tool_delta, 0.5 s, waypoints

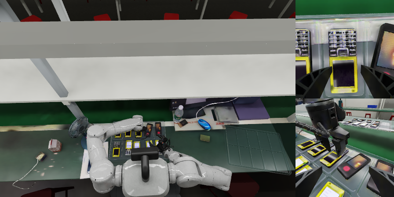R 59 1289 466, -57 34 75, 79 0 61, 80. L -66 1351 559, 0 99 17, 100 0 -1, 61. Camera 1391, 1 83 56, 100 -1 0

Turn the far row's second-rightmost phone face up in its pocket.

R500500499500500499501 L533590502494509526499
